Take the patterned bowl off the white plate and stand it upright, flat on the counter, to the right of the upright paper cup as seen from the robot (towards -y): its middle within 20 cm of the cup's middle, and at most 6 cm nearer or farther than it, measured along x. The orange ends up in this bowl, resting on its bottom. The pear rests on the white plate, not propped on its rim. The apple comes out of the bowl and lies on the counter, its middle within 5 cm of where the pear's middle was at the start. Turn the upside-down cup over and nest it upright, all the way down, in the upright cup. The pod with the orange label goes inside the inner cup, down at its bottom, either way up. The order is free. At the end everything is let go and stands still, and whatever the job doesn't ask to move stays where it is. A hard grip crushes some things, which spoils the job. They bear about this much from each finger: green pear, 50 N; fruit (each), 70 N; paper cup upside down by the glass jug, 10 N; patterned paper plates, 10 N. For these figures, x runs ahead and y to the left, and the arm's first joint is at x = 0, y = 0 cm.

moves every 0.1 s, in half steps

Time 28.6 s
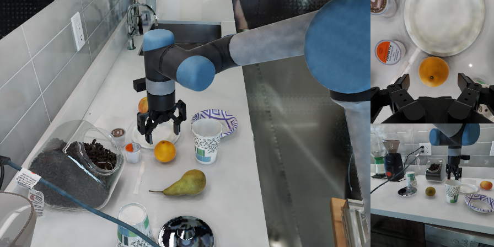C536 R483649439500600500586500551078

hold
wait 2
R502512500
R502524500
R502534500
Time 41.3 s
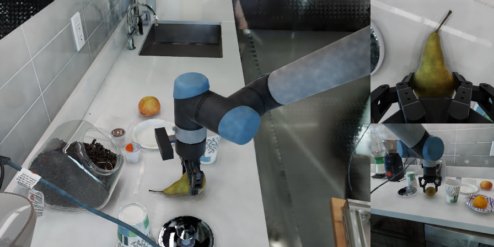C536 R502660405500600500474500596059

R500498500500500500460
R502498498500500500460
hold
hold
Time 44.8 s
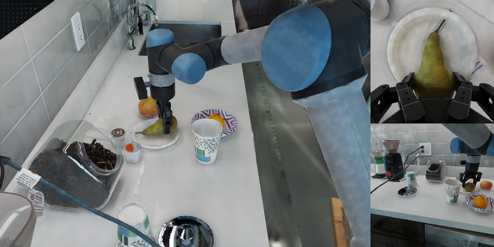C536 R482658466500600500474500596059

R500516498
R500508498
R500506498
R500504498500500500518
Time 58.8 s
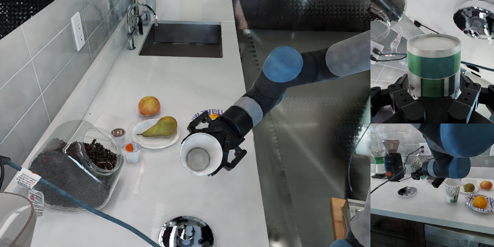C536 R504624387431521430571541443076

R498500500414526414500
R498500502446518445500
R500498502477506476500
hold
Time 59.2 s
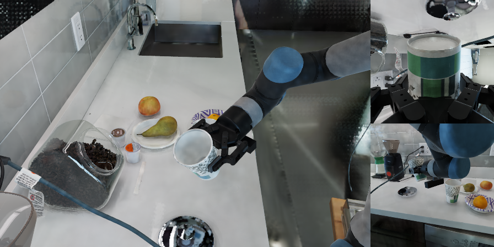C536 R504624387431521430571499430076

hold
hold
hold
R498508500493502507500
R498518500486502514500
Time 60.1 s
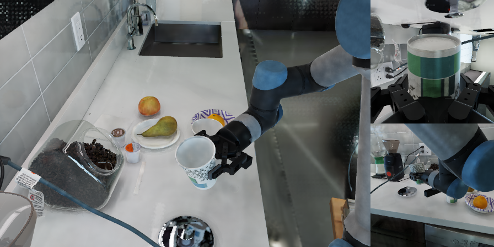C536 R504628386430503429571500430076

R499534504
R500534502
R500534500
R500534500
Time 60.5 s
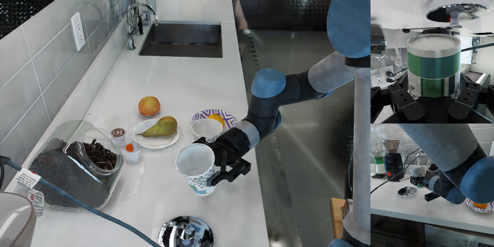C536 R504634387430504429571500430076

R500534500
R502534500
R502536498
R500536500
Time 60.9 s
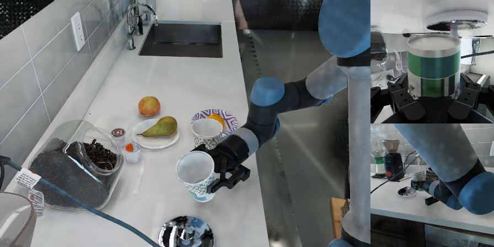C536 R504640387429504429571500429076

R500526498
R500520500
R500518498
R500516500
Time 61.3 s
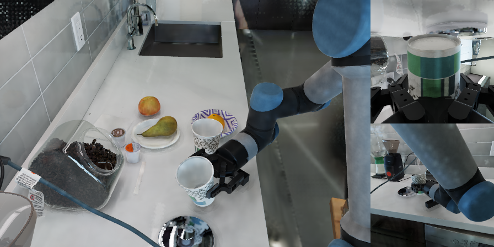C536 R504644387429504429571500429076

R500512498
R500506498
R500504498
R500502498498500500509
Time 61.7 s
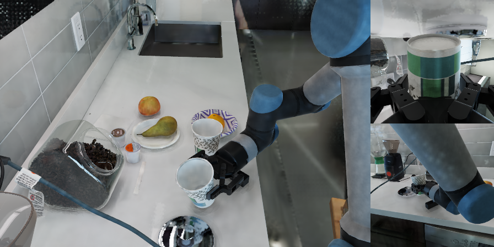C536 R504645387429504429571500429076

R500502498498500500509
R500502498500500500509
hold
hold
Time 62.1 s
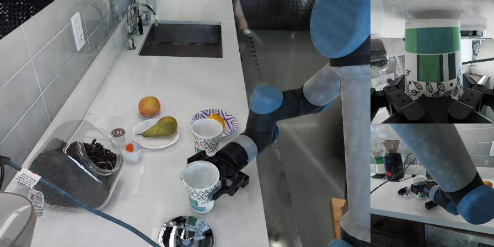C536 R504645387429504429571500429085

hold
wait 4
R507502507505500495500
R512504512507500491500
R516504517510500487500
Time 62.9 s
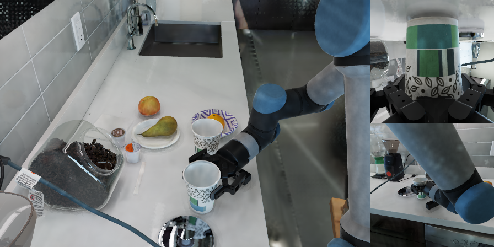C536 R505646388430508429571500429085

R514504514510500489500
R514504512509500491500
R511502510507500495500
R509506507509500491500
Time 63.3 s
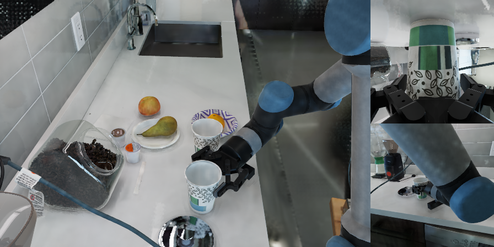C536 R507647390430515430571500429085

R507508507512500486500
R509512507515500484500
R507510507514500486500
R505510505512500488500
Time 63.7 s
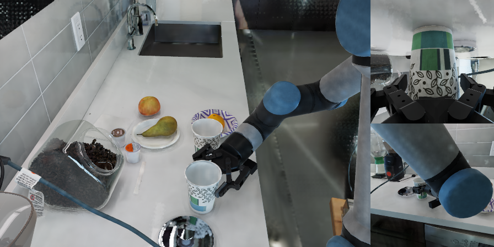C536 R508648391432527432571500429085

R506508503512500488500
R506508503510500487500
R506508501510500489500
R504506503509500491500
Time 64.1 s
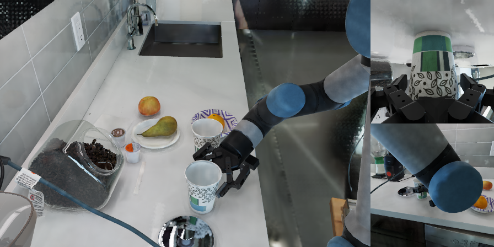C536 R509650392434536434571500429085

R504506501507500493500
R502504500507500493500
R502506500505500493500
R502506500507500493500
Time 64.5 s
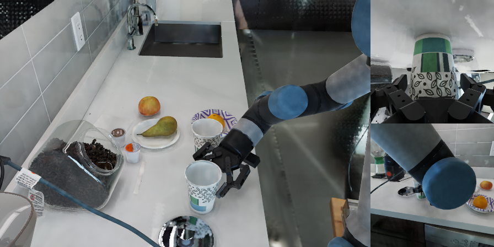C536 R509651392436542436571500429085

R504506501507500493500
R504506501507500491500
R504506501507498491500
R504506501507498491500
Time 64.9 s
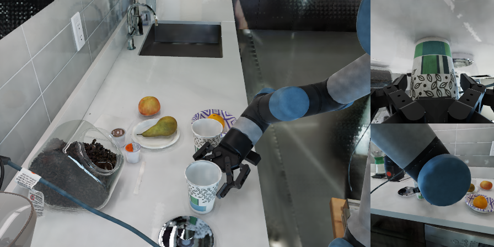C536 R509652392438548438571500429085

R504506501507500493500
R504506503507500493500
R502504500505500495500
hold
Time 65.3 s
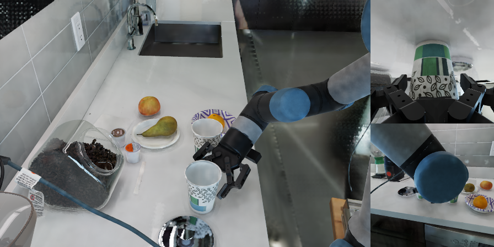C536 R510652393440552439571500429085

hold
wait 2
R496496499
R492490499
R492492499
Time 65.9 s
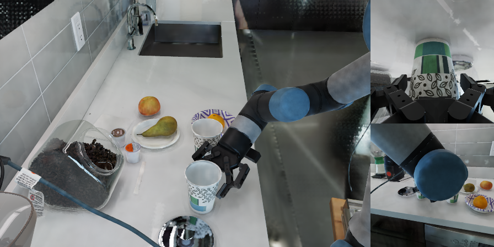C536 R509652392440553439571500430085

R496494499
R500498502500500500493
R500498502500500500493
R500500502500500500493
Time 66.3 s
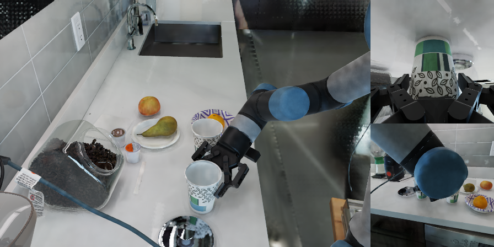C536 R509651392440553439571500430078

hold
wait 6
R500478500
R500456500
R500424500
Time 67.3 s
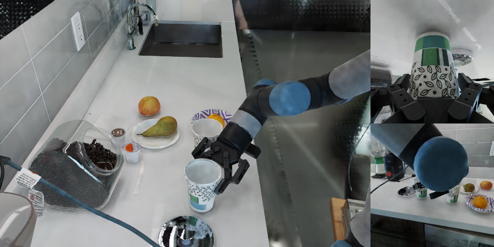C536 R509647392440552439571499430078

R498410500
R498398502
R498396502
R500394500
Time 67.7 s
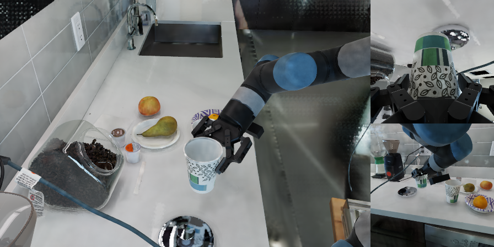C536 R509629393440552439571499430078

R500392500
R500430500
R500470500
hold
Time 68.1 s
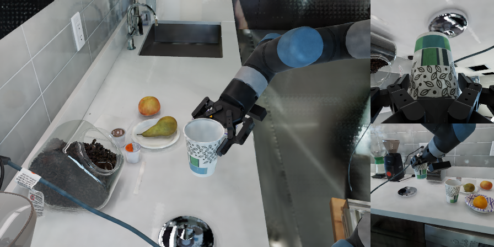C536 R509618393440553439571500430078

hold
R500492591502518500500
R517484764502552500500
R519486744500548500500
R535492726500544500500
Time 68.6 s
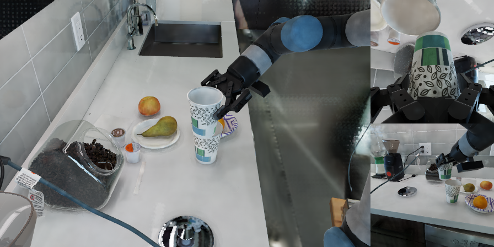C536 R511616427428553455553500415078

R520498590500516500500
R517498573500514500500
hold
hold
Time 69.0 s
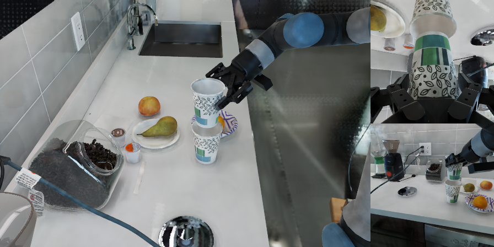C536 R513616437425553460547500412078

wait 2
R506508503
R509516505
R508526503
R504532501
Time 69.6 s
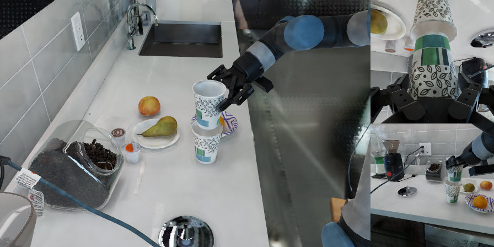C536 R514619438425553460547500412078

R502532500
R502534500
R500534500
R500538498
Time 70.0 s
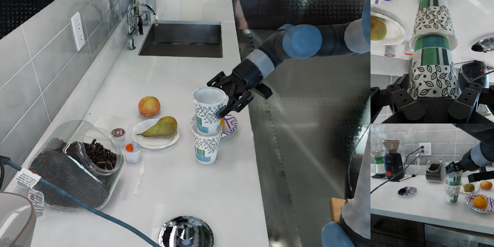C536 R514624438425553461547500412078

R500536498
R500538498
R500538498
R500528498
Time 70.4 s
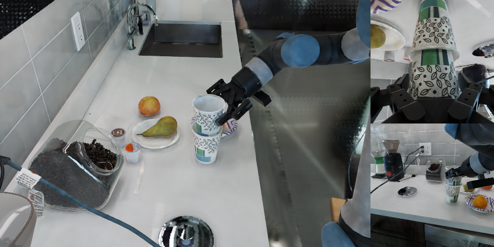C536 R514629438425553461547500412078

R500522498
R500520498
R500520498
R500514498
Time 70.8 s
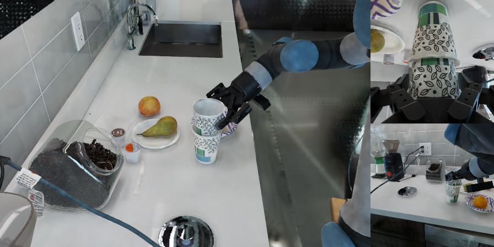C536 R514632438425553461547500412078

R500508498
R500506498
R500506498500500500507
R500504498500500500507
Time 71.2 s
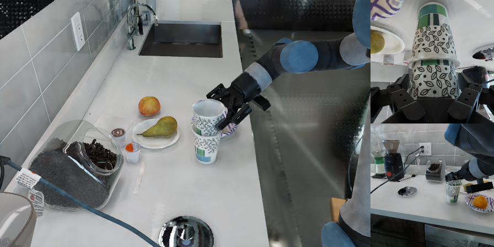C536 R514633438425553461547500412081

R500504498500500500507
hold
hold
hold
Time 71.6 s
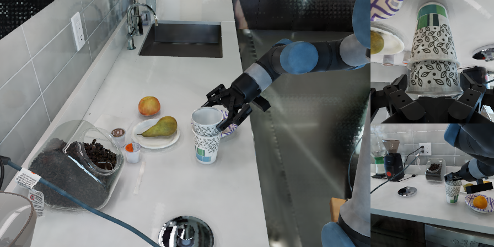C536 R514633438425553460547500412085

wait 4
R504502503508500485500
R507504505515500470500
R509506505521500459500
R510506504520500461500
